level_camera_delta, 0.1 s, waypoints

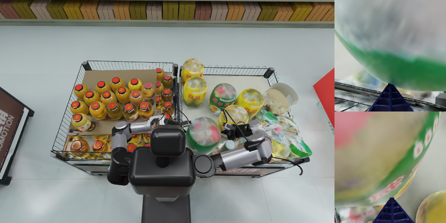R 418 1218 501, -57 77 27, 35 -7 93, 0. L 146 1237 513, 66 74 13, 20 0 -98, 0. Camera 1480, 0 87 49, 100 0 0

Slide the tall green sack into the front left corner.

R502504506500501500500 L499499486500502503500
